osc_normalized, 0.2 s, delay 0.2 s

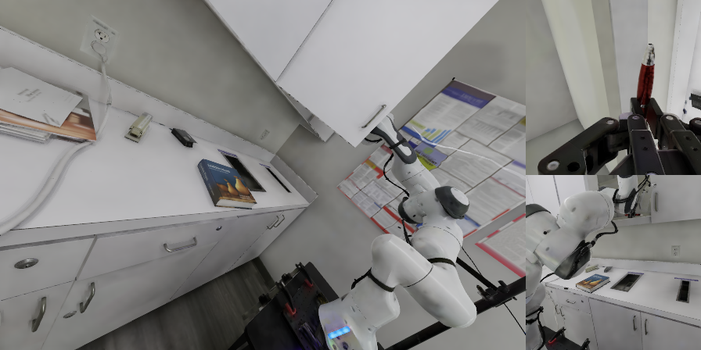R 710 -231 549, 86 26 -44, -48 12 -87, 12. Camera 243 687 356, 46 -84 -29, -59 -53 60

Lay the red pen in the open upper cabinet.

[0.005, 0.003, 0.011, 0.001, -0.006, 0.002, 1.00]
